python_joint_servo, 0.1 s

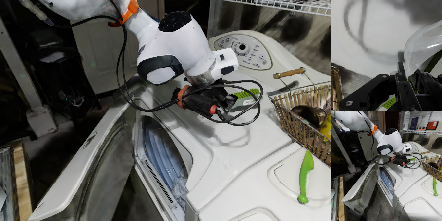R joints -11 29 -4 -109 27 169 -48, 724 -212 54, 52 -8 -85, -12 98 -17, 11. Camera 285 -541 450, 44 67 -61, 82 -57 -3
arm.servo_j([-0.189, 0.506, -0.075, -1.900, 0.472, 2.948, -0.835])
arm.gripper.move(0.011)

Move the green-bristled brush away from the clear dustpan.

arm.servo_j([-0.186, 0.492, -0.079, -1.910, 0.468, 2.941, -0.825])
arm.gripper.move(0.000)
